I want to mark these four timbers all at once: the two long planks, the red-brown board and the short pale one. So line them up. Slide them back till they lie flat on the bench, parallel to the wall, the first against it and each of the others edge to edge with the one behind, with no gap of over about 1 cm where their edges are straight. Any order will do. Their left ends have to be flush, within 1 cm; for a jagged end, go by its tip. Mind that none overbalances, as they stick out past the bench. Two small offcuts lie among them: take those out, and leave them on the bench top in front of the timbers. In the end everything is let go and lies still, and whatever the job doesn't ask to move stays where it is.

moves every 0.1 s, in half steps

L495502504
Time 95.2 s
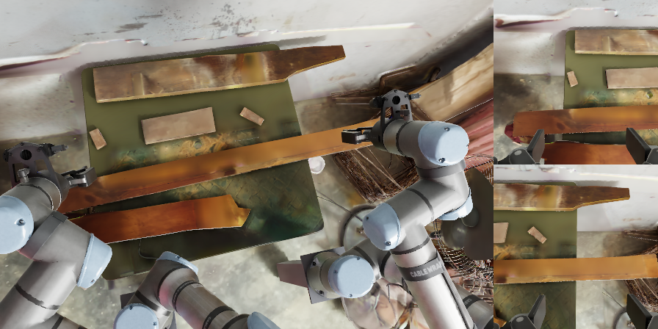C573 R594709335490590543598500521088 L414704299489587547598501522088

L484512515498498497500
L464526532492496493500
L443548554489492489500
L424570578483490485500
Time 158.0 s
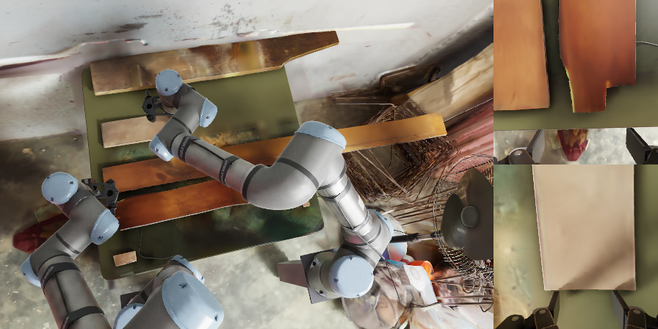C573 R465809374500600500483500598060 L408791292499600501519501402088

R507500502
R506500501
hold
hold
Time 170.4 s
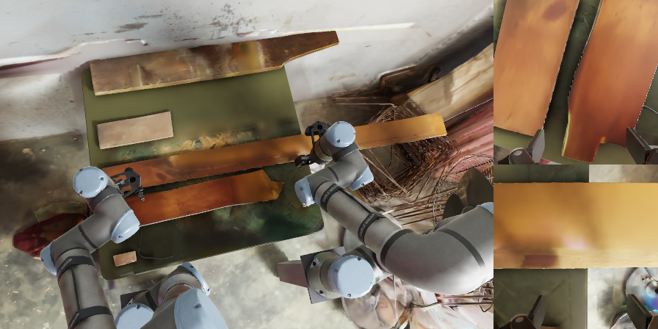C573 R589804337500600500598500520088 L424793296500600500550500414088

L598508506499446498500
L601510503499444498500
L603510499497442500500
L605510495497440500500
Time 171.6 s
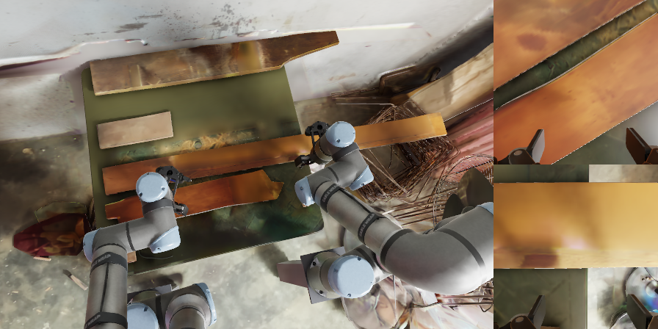C573 R589804337500600500598500520088 L462796293501600498596499473088

L584508468498446501500
L580508466498448501500
L574508466498452501500
L567508466498454501500
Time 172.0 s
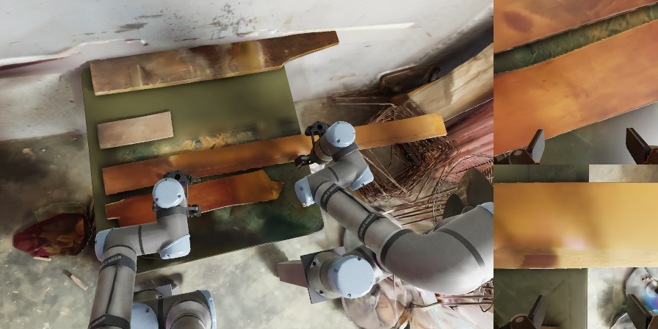C573 R589804337500600500598500520088 L472797289501600498600499495088

L563508467498458501500
L556506467498462501500
L548506471498466501500
L542504473498470501500
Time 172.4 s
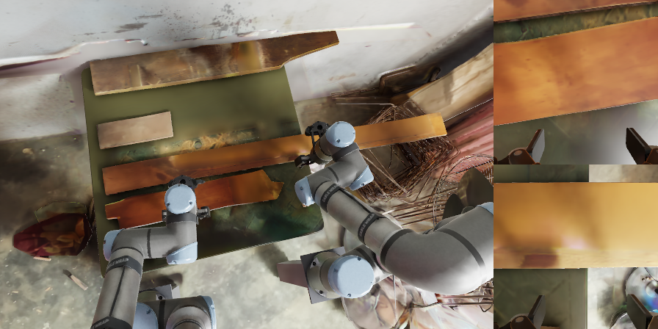C573 R589804337500600500598500520088 L479798285500600497599500512088

L536504478498476501500
L528504481500480500500
L520502487500486500500
L513502490500492500500
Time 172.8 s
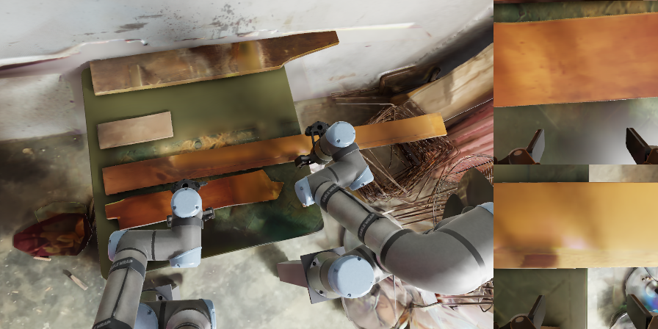C573 R589804337500600499598500520088 L482798283500600497598500521088

L508500494
L505500496
hold
hold
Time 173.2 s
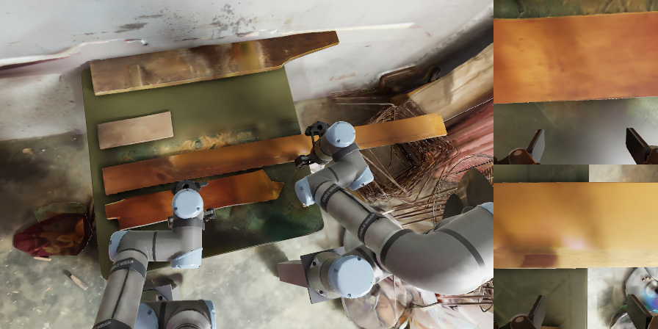C573 R589804337500600499598500520088 L483798283500600497598500522088

hold
hold
R501504502500500500460 L500512500
R502508503500500500460 L497524500
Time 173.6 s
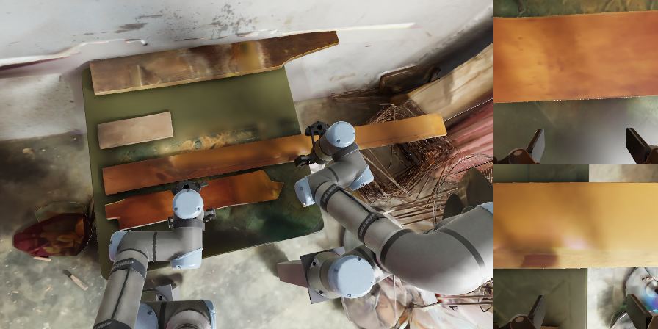C573 R589804337500600500598500520088 L483798283500600497598500522088

R504512505500500500460 L498536501503500500500
R506514505 L496544501
R506516505500500500460 L496548501
R505516504500500500468 L496546501503500500500
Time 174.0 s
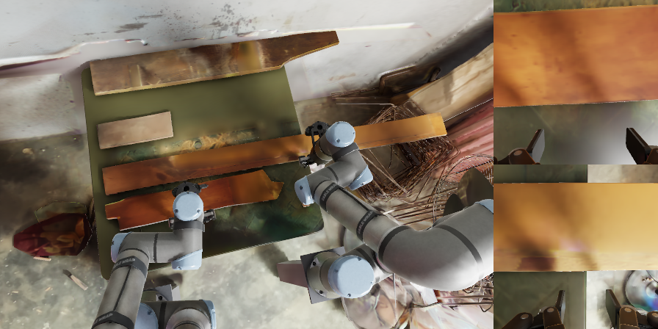C573 R589805338500600500598500520048 L483803283500600498598500522088

R504516502500500500482 L496546501503500500500
R504516502500500500482 L496544501504500502500
R503516500500500500489 L496540501
R503518500 L497536502
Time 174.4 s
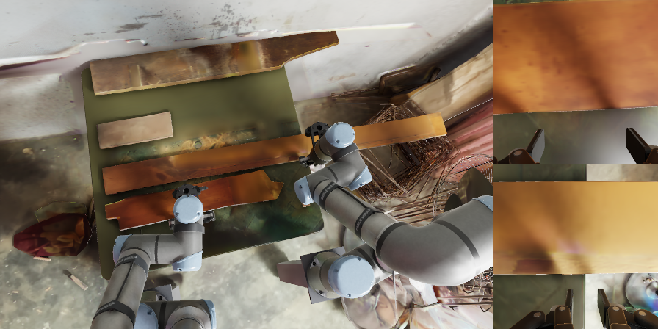C573 R590807338500600500598500520030 L482809283500600499598500522088

R501514502 L495526509
R500510503 L495518516
R499506506 L493510523
R499502508 L491504527
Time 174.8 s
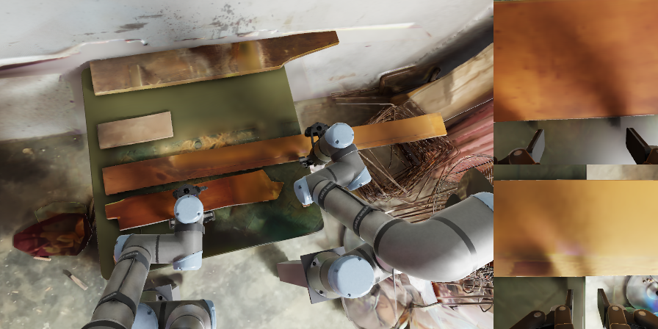C573 R590809338500600500598500520030 L482811284500600499598500522088

R499500511 L490500533
R498500514 L490500533
R498500514 L490500533
R498500514 L490500533
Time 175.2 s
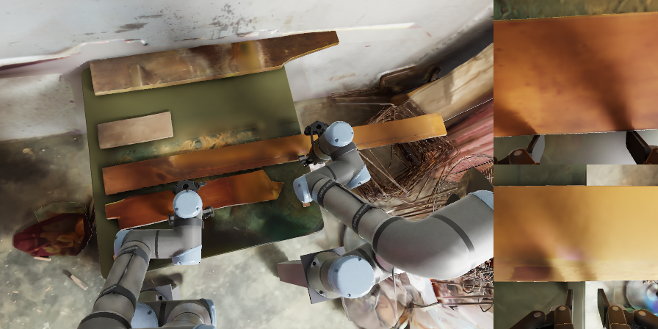C573 R589809340500600500598500520030 L481811287500600499598500522088

R498500514 L488500534
R498500514 L488498534
R495500524 L488498540
R493500530 L488498544
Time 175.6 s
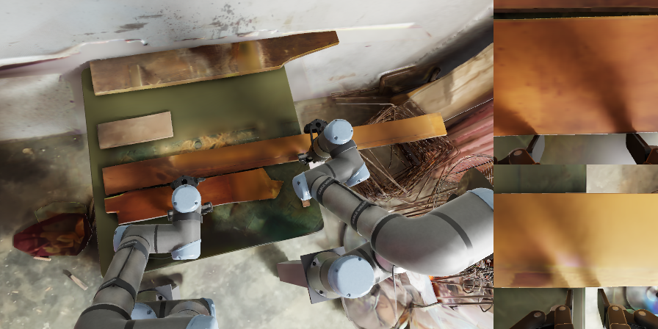C573 R589809342500600500598500520030 L480811291500600500598500522088

R492500539 L488498547
R491500544 L488500550
R489498549 L486500551
R489498549 L487500553
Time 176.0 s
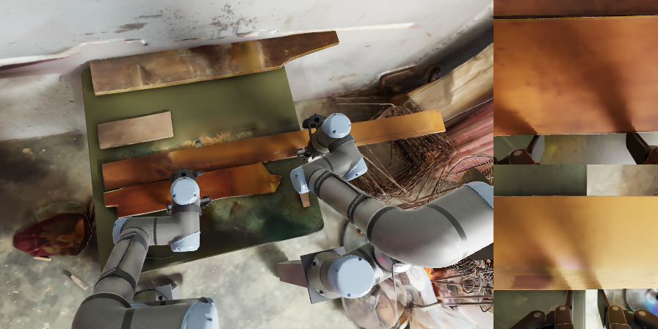C573 R588809346500600500598500520030 L479811296500600500598500522088

R491498550 L487500553
R490500546 L488500550
R491500547 L487500548
R491500547 L487500548
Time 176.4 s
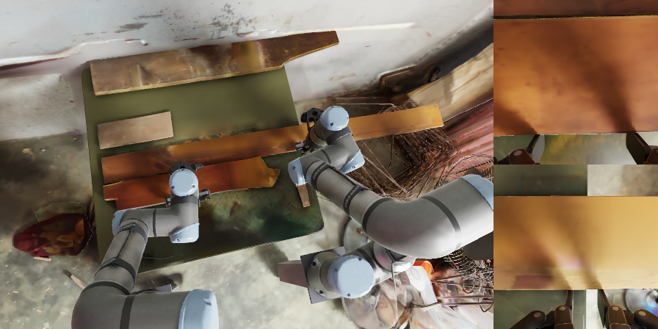C573 R587809352500600500598500520030 L478811302500600500598500522088

R491500547 L486498551
R489500549 L486498551
R491500550 L487498553
R491500550 L487500553
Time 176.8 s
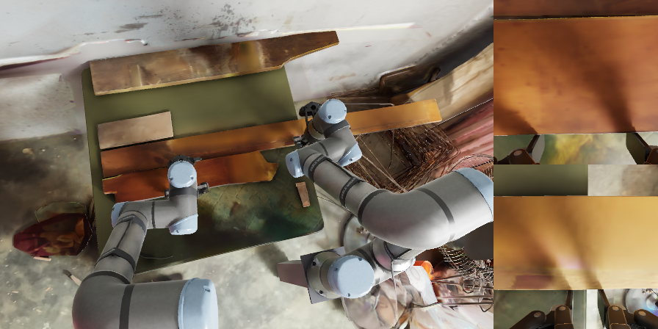C573 R586809357500600500598500520030 L477811307500600500598500522088

R491500550 L487500553
R491500547 L487500548
R490500546 L487500548
R491500547 L487500548
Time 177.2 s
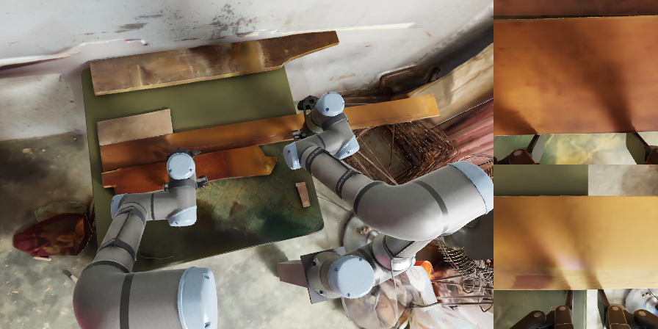C573 R584809363500600500598500520030 L475811313500600499598500522088

R491500547 L488500550
R489500549 L486500551
R489500549 L486500551
R491500547 L488500550
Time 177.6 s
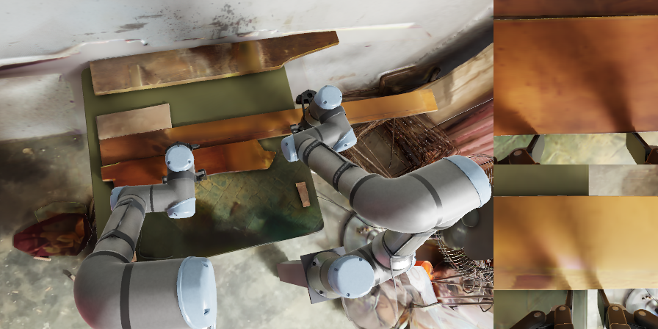C573 R583809369500600500598500520030 L474811319500600500598500522088

R491500544 L488500547
R492498542 L488500544
R492500536 L489500539
R494500532 L490500536
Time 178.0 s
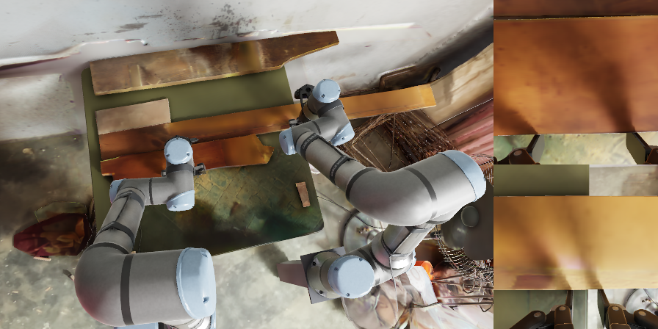C573 R582809374500600500598500520030 L473811324500600500598500522088

R496500531 L490500533
R496500528 L490500530
R495500526 L492500529
R495500524 L492500526
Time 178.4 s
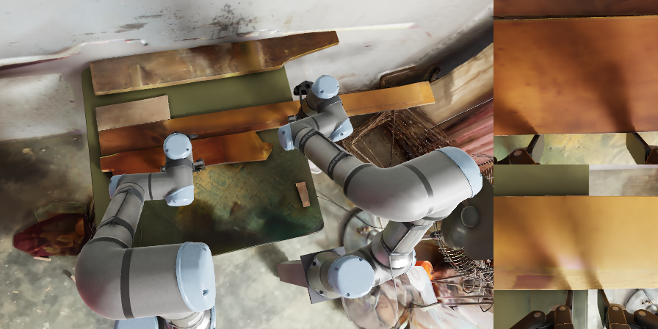C573 R581809377500600500598500520030 L472811327500600500598500522088

R497500522 L493500523
R497500520 L491500522
R497500520 L493500520
R498500517 L492500519
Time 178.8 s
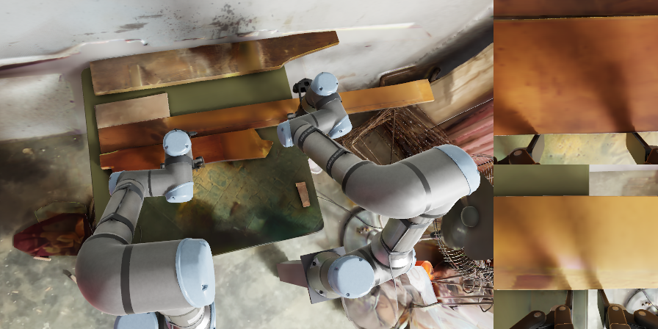C573 R581808379500600500598500520030 L472811329500600500598500522088

R497500515 L493500518
R498500514 L495500516
R499500511 L494500515
R499500511 L495500514
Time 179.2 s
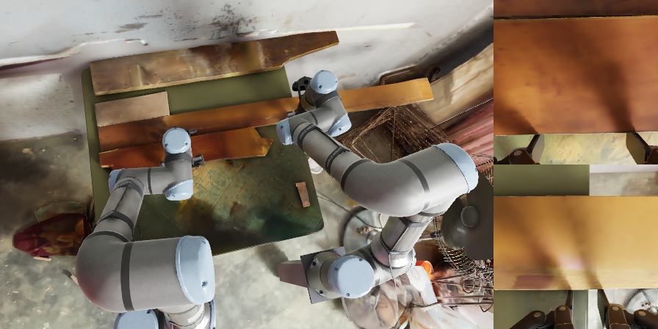C573 R580808381500600500598500520030 L472811331500600499598500522088

R499500511 L494500512
R500500510 L494500512
R500500510 L494500512
R500500510 L494500512
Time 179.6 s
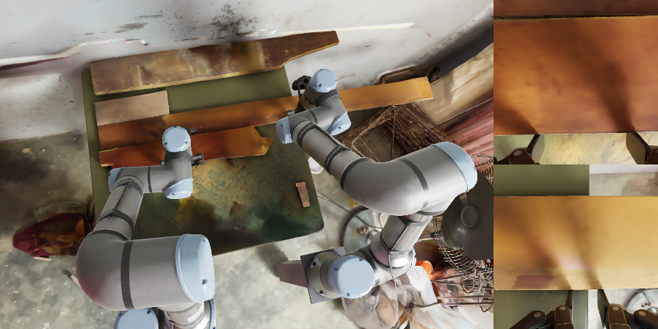C573 R580808382500600500598500520030 L471811332500600500598500522088

R500500510 L494500512
R499500511 L494500512
R497500510 L494500512
R497500510 L494500512
